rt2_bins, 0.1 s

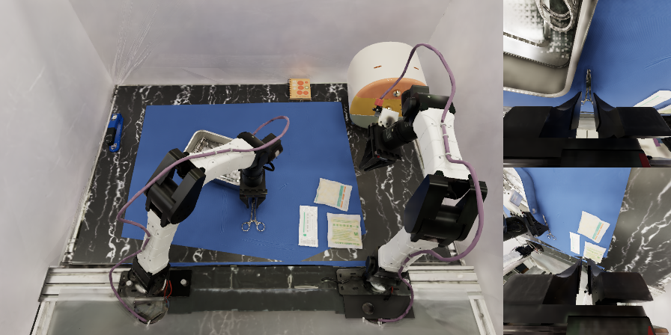R 283 -287 171, 15 42 -89, 1 -91 -42, 13. L 236 30 22, -2 2 -100, 0 -100 -2, 22. Camera -174 15 944, 50 2 -86, 0 -100 -2

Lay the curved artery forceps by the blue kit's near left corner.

0 128 128 128 128 128 128 223 136 132 138 127 127 132 194
